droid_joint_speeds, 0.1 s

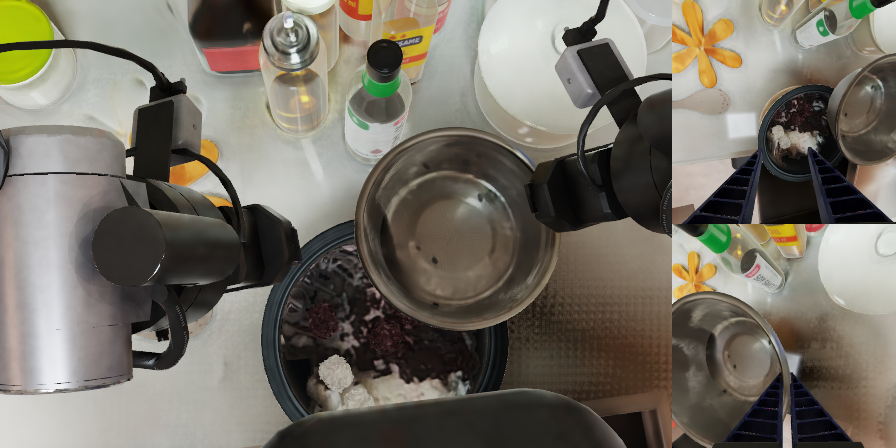R joints -37 -74 9 -134 -92 91 -39, 295 -195 231, 20 30 -93, 20 -95 -26, 9. L joints -73 50 -29 -133 93 106 -8, 265 55 283, 14 -26 -96, 3 -96 27, 47. Camera 159 4 956, 18 -2 -98, -13 -99 0

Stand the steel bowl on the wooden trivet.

[-0.99, 0.51, 0.97, 0.17, 0.17, -0.03, 0.28, 1.00, -0.05, 0.05, -0.07, -0.01, 0.03, -0.08, -0.01, 0.56]
